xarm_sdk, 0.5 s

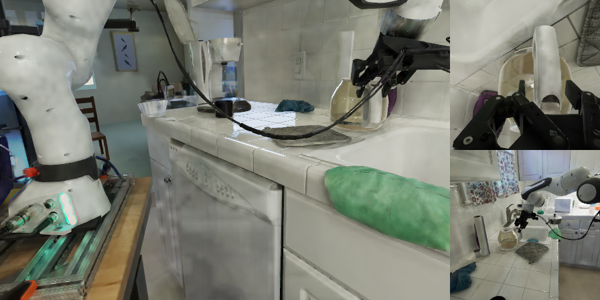R 740 20 108, 12 60 -79, -97 23 2, 54. Camera 271 -630 185, 13 95 -29, 99 -14 -5
arm.set_servo_cartesian([740.2, 20.4, 108.1, 178.6, 37.5, -104.0])
arm.set_gripper_position(548)

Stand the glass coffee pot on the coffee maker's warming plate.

arm.set_servo_cartesian([739.8, 20.4, 105.4, 179.9, 36.9, -103.9])
arm.set_gripper_position(2)
